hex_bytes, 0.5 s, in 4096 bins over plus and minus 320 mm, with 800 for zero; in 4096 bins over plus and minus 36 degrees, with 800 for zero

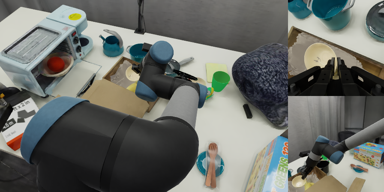R -8 685 650, -23 85 47, 96 29 -6, 6. Camera 777, 0 79 61, 100 0 0

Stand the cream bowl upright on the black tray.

89B7756097F3809836FEF
